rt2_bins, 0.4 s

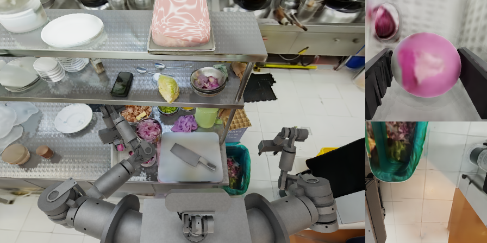R 415 -545 -23, 1 -5 -100, 1 -100 5, 96. L 434 432 58, -28 -10 -95, -34 94 0, 49. Camera -102 37 1184, 55 -1 -84, -1 -100 0

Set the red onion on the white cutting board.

0 128 128 128 128 128 128 0 128 128 148 155 111 121 132
